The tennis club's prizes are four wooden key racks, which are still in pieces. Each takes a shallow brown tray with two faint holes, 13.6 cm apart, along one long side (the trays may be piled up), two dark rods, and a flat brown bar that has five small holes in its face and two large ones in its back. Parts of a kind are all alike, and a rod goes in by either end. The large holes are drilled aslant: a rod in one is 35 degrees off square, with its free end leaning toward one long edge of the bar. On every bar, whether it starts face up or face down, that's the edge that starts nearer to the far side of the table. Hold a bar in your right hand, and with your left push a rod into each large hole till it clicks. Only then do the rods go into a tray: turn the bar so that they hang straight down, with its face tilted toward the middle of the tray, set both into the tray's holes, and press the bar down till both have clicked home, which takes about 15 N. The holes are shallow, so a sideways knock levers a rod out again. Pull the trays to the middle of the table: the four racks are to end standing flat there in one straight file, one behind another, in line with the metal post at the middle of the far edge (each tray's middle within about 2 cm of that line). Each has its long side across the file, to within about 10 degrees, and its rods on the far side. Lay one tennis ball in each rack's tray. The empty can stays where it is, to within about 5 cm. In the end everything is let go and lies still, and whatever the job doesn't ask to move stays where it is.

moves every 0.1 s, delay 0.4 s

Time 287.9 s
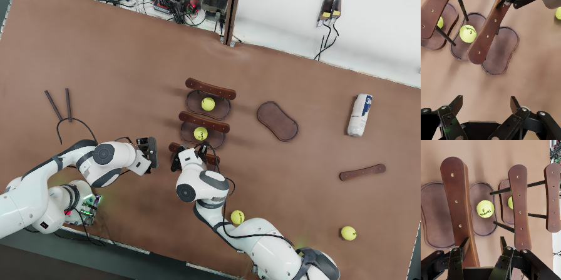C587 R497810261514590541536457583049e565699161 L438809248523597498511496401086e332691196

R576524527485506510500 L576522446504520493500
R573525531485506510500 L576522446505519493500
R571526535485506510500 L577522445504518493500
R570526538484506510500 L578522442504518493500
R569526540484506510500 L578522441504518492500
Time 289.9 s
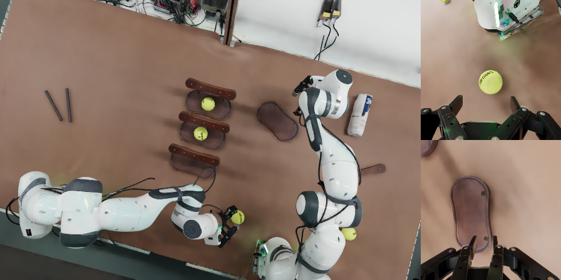C587 R609839307482596479569528567030e602742206 L525839177546588493440526424086e398725206

R493504500499499504500 L504503491501502498500
R495506500499499503500 L504504492
R498506500 L503504494
R499504501 L503503497
L502502500
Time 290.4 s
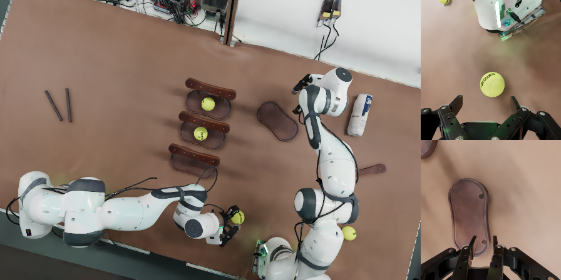C587 R608840309481596478568529568030e602747208 L527840177548588493440527425086e399727206

hold
R501498500 L500499502
R501498499 L499498501
R501499498
hold
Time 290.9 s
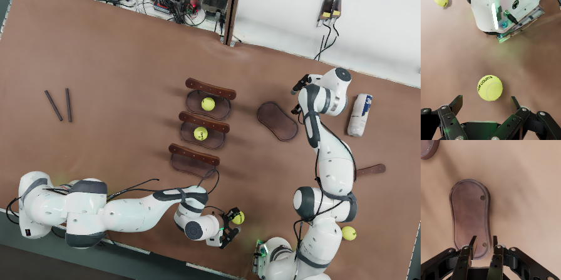C587 R607842309479595477566531568030e602749209 L528841175549587493439528426086e400729205

hold
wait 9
R500498500
R500498500 L498500500
L498501500
L498501500
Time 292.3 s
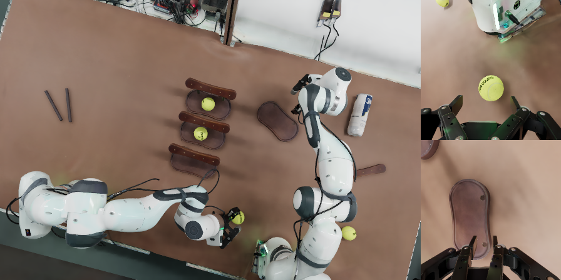C587 R607842309479595477566531568030e602749209 L528841175549587493440528425086e400729205

L498501500
L498501501
hold
hold
hold
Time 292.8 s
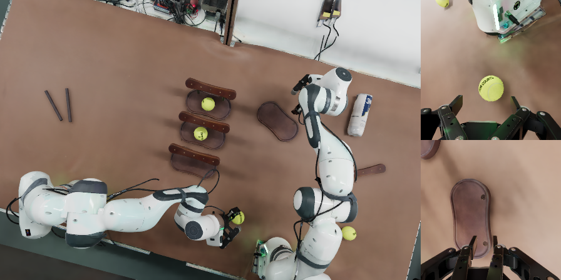C587 R607841308479595477567531568030e602749208 L528840175549587493440528425086e400729205

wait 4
R495499495503500498500 L503505499
R489498490505500495500 L506511498
R482494480507499493500 L510520497
R476489469508499490500 L515529496
R473486461509499487500 L520534495
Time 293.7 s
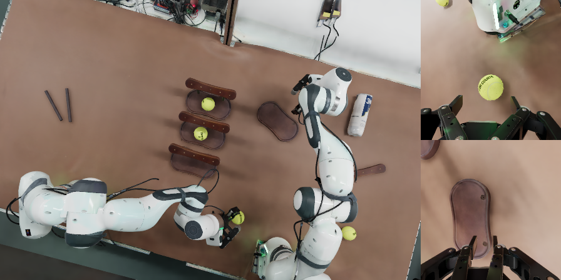C587 R607841309479595477567531568030e602749208 L528841175549587493440528425086e400728205

R472485454510500485500 L525536494
R471485448512500482500 L527533494
R470486445514499480500 L527530493
R468488443515499479500 L525524494
R466488442517499479500 L523520494
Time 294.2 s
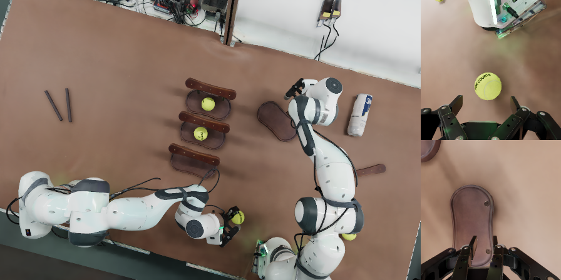C587 R600841306486598490568517571030e597731201 L528846175547588493439527425086e402732205

R467493446516499481500 L521517495501501497500
R469497452516499483500 L519515496502501498500
R478503466511499488500 L517513497502501498500
R487507479508499492500 L515512497
R496504493505499495500 L514511497
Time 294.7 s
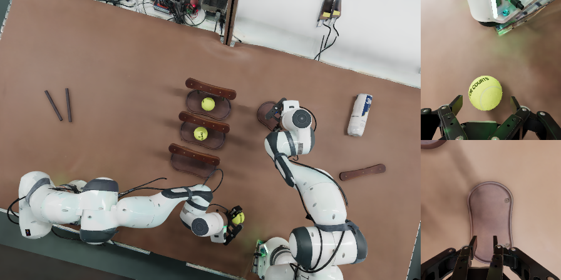C587 R587838290508599510569487571030e586710185 L532854174547588492439526425086e406740205

R502500503503499496500 L513511498
R503496507502499497500 L512510498
R502495509502499497500 L511509498502501498500
R500495509502499497500 L511508498502501499500
R500495509502499497500 L511507498502501498500
